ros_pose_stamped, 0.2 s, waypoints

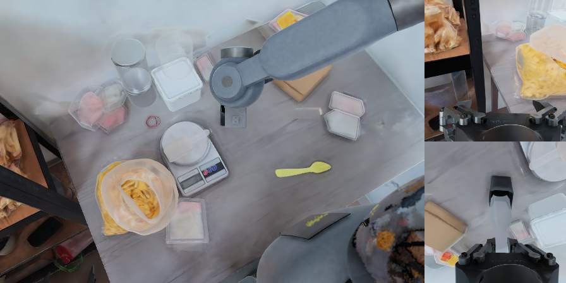R 505 -111 215, 45 -29 -84, 50 87 -3, 20. L 297 461 104, 75 -29 -60, -36 -93 0, 103. Camera 127 163 951, 32 -18 -93, -49 -87 0
right_pose: {position: {x: 0.5052, y: -0.1107, z: 0.2145}, orientation: {x: 0.243, y: 0.929, z: -0.088, w: 0.266}}
right_gripper: {position: 0.0202}
left_pose: {position: {x: 0.2973, y: 0.4614, z: 0.1039}, orientation: {x: 0.879, y: -0.162, z: 0.441, w: 0.082}}
left_gripper: {position: 0.1032}

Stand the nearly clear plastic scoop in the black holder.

right_pose: {position: {x: 0.5049, y: -0.1106, z: 0.2037}, orientation: {x: 0.242, y: 0.929, z: -0.089, w: 0.266}}
right_gripper: {position: 0.0052}
